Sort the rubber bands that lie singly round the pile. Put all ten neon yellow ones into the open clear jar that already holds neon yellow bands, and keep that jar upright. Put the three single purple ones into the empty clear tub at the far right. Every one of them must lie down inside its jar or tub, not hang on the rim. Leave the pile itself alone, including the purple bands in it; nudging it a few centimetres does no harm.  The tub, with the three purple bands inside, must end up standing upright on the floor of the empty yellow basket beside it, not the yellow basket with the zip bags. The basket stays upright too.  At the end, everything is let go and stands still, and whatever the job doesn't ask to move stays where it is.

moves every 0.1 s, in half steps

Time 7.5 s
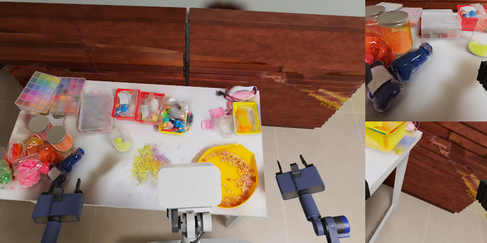C564 R604785346495538592593469518082e632762194 L390774320495539592600501506082e399754167

L508496502490510506462
R494500500 L514486509479522513462
R496500500 L516480511477526517475
L516480511477526517491
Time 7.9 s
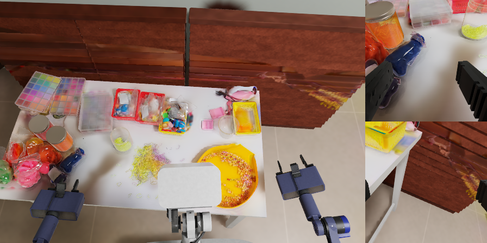C564 R604785346495538592593469518082e632762194 L393773320503553585599509491048e380756175

R496498500 L518480511477526515495
R496498500 L517480513479526515500
L517480513479526515500
L516480511477526515500
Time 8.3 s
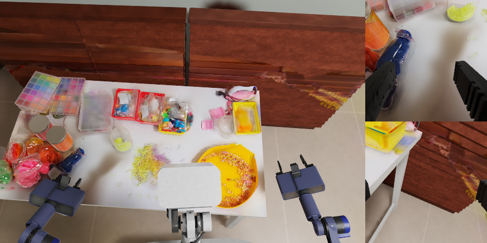C564 R604785346495538592593469518082e632762194 L397771322511569572594516470045e359758196

L516480511477526515500
L517478513479526515500
L510482510490516510500
L502488506
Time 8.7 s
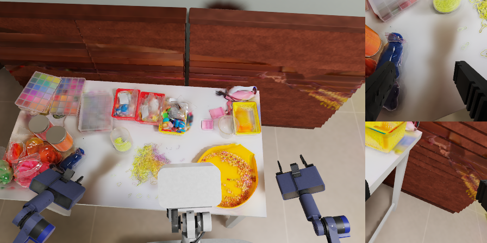C564 R604785346495538592593469518082e632762194 L399768324515577562588518456045e350757216

L502496500
L502496500
L502496500
L502496500
hold
L510512504496504502500e503504514
L535550512484514505500e514512549
L567590523472526509500e524518593
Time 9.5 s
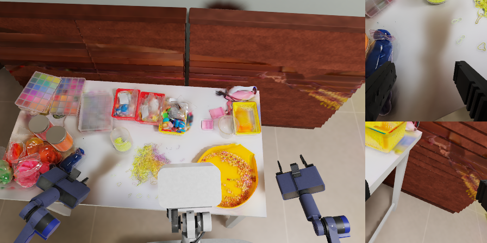C564 R604785346495538592593469518082e632762194 L404776325517583553583517447045e352758224

L589608530463538514500e534514630
L591606530457546522500e543502658
L581588532457550526500e546486670
L559560533461548528500e546468664
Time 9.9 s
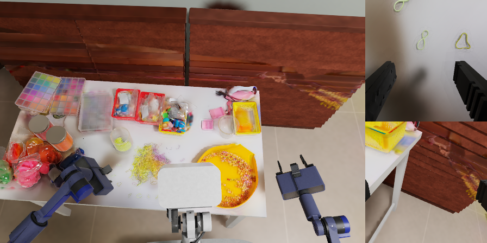C564 R604785346495538592593469518082e632762194 L420797330515596522561508421045e359759250

L533532532465540528500e543456644
L513512529473530525500e537456612
L503500522485516515500e521470567
L502496510496506506500e507488524
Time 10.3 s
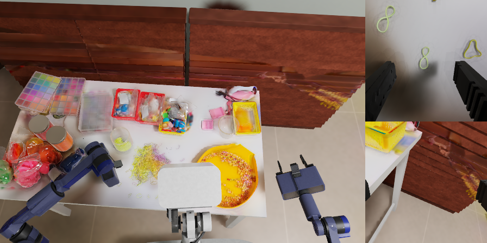C564 R604785346495538592593469518082e632762194 L425802335500600500541499409045e367751274

hold
hold
hold
hold
L500504500500500500476
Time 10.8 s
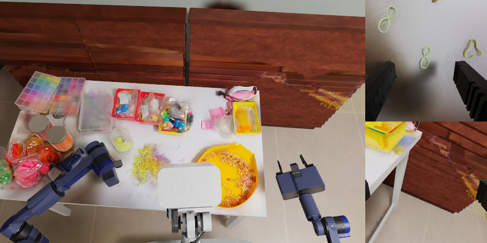C564 R604785346495538592593469518082e632762194 L425801335500600500541500409045e367750274

L500506500500500500476
L500508502500500500487
L500506502
L500506500
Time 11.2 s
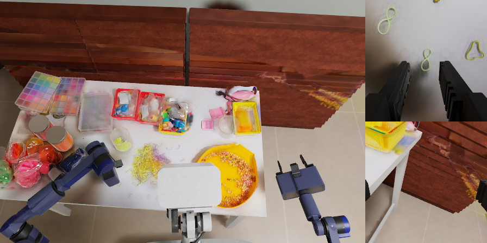C564 R604785346495538592593469518082e632762194 L425802335500600499541499409022e367750274

L502508500
L502510500
L500506500
L500506502
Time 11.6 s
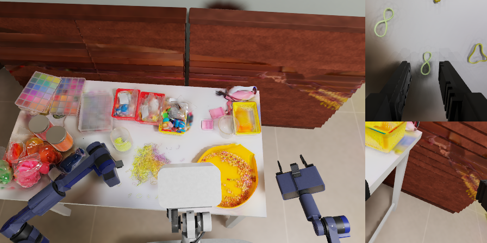C564 R604785346495538592593469518082e632762194 L425804335500600499541499409021e367751274

L500508502
L500508500
L502506500
L502506500
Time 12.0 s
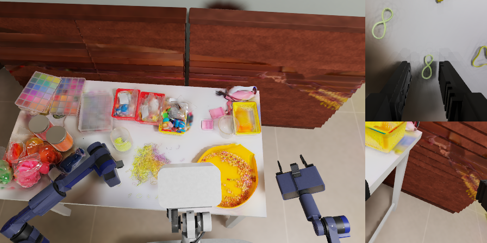C564 R604785346495538592593469518082e632762194 L425805336500600500541499409021e367751274

L500506500
L500508500
L500508500
L500506500
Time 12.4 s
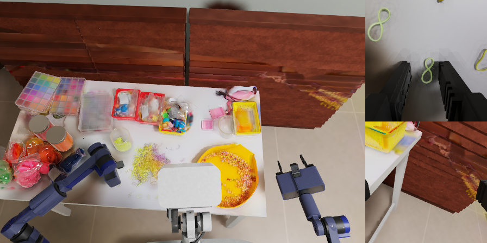C564 R604785346495538592593469518082e632762194 L425807336500600499541499409021e367751273

L500506500
L500508500
L500508500
L500506498
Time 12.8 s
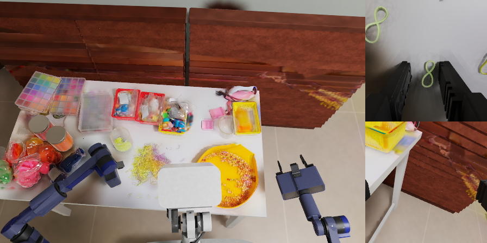C564 R604785346495538592593469518082e632762194 L425808336500600500541500409021e367752273

L500506498
L500508500
L500500500
L500500500
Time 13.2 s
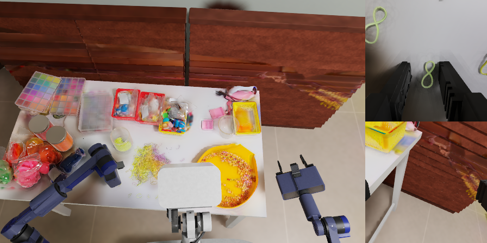C564 R604785346495538592593469518082e632762194 L425808336500600500540500408021e367752273

L500502500
L500498498
L500498498
hold
L500500500500500500479
L500500500500500500479
L500452500500500500491
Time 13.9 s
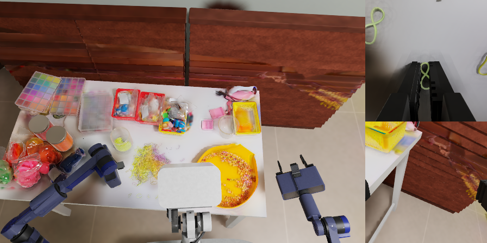C564 R604785346495538592593469518082e632762194 L425807335500600499540499409006e368751274

L500404500500500500495
L505400528502500500495
L510416553500500500495
L517428575
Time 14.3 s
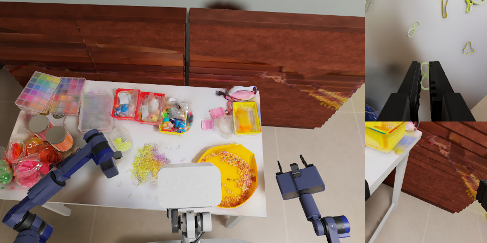C564 R604785346495538592593469518082e632762194 L426789342499600499541499409006e371745283

L522434589
L522436595
L522436595
L522436595
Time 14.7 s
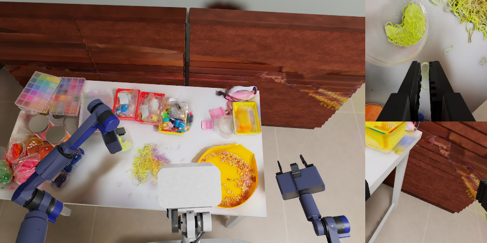C564 R604785346495538592593469518082e632762194 L430776362500600499541499409006e379733298

L522436595
L513462555
L505486514
hold
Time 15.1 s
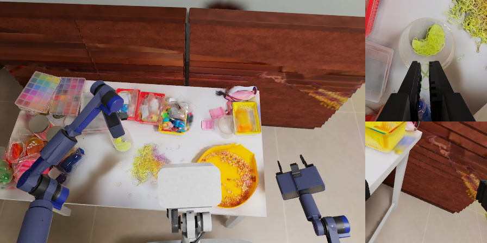C564 R604785346495538592593469518082e632762194 L432769372500600500541500409006e386726304

hold
L502556504e507526486
L502664502e518570459
L500688490e518580449
L499598486e509542470
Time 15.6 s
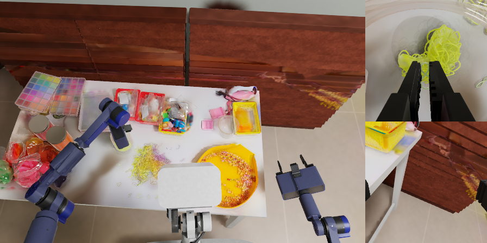C564 R604785346495538592593469518082e632762194 L432797370500600498541499409006e388736298

L500520496
hold
hold
hold
L500500500500500500519
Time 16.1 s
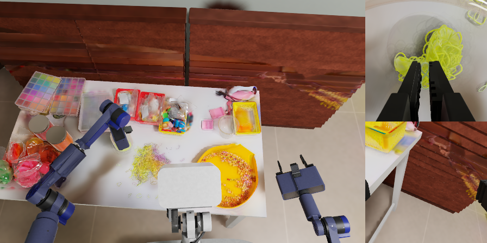C564 R604785346495538592593469518082e632762194 L432798370500600498541499409009e388737297

L500500500500500500519
L500498500500500500511
hold
L500452500500484500500
